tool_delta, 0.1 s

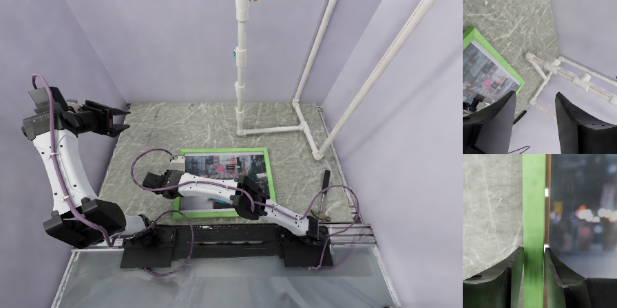R -216 814 326, -12 79 60, 99 11 5, 22. L -350 515 446, 25 61 75, 20 -79 57, 42. Camera 855, 2 86 52, 100 -2 0

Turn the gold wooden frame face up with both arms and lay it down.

R492522514488503490478 L500500500500500500501
